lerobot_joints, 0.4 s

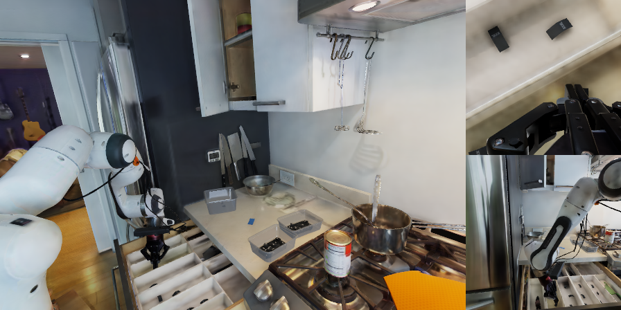R joints 29 57 5 -96 -11 125 -2, 429 274 -124, -35 -31 -88, -66 75 0, 4. Camera 6 -579 580, 75 62 -25, 62 -78 -9
{"j1.pos": 28.8, "j2.pos": 56.8, "j3.pos": 5.2, "j4.pos": -95.7, "j5.pos": -10.6, "j6.pos": 125.0, "j7.pos": -1.5, "grip.pos": 5}

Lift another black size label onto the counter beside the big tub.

{"j1.pos": 28.7, "j2.pos": 55.8, "j3.pos": 5.5, "j4.pos": -96.0, "j5.pos": -10.5, "j6.pos": 124.0, "j7.pos": -1.8, "grip.pos": 0}
